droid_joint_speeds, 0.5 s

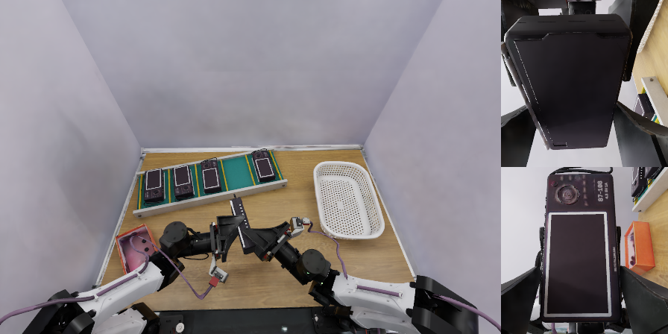R joints 56 63 13 55 15 84, 200 -15 232, 74 67 9, 11 1 -99, 85. L joints -37 70 24 44 46 98, 231 10 235, 12 -99 -4, 11 5 -99, 76. Camera -66 -8 887, 62 -3 -78, -5 -100 -1

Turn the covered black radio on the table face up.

[0.00, -0.01, 0.00, -0.02, 0.00, 0.00, 0.30, -0.01, -0.01, 0.00, -0.01, -0.02, 0.00, 0.30]
